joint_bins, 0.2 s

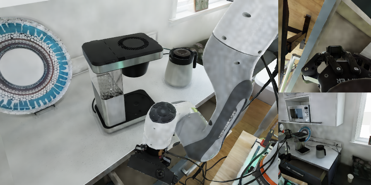R joints -2 10 27 -155 -44 166 134, 349 203 130, 11 -3 -99, 92 38 9, 43. Camera 127 490 810, 54 -54 -64, -71 -70 0

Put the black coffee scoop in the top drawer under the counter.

128 136 125 132 115 128 108 9
